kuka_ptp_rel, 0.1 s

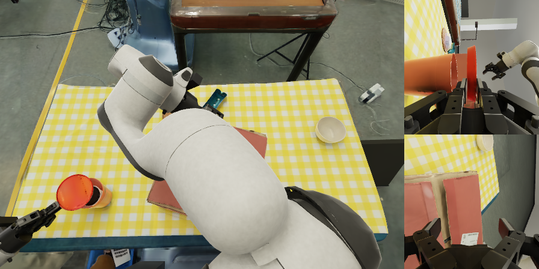R joints 38 29 -7 -86 -27 75 12, 508 -74 285, -26 -72 -65, -28 -59 76, 85. L joints 65 30 8 -137 -60 78 37, 296 440 154, 64 -77 3, -4 0 100, 14. Camera 228 -34 876, 40 0 -91, -1 -100 -1

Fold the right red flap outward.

R: PTP_REL {A1 -0.03, A2 0.02, A3 -0.09, A4 -0.27, A5 -0.45, A6 0.26, A7 -0.32}
R: GRIP(84.9)
L: PTP_REL {A1 -0.25, A2 0.13, A3 -0.22, A4 0.16, A5 0.03, A6 0.03, A7 -0.02}
L: GRIP(0.2)
